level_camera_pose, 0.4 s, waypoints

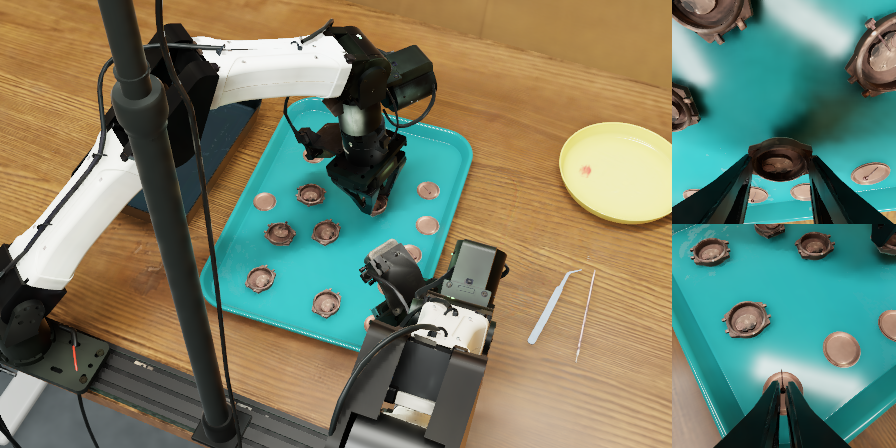R 56 957 560, -43 72 55, 79 0 61, 2. L 51 964 749, 14 98 -11, 60 1 80, 37. Camera 999, 0 81 59, 100 0 0
R514739390457572555579500561002 L513741437514598489560501580037

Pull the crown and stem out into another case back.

R515744388459575553581502559000 L514744437513599488559502581026
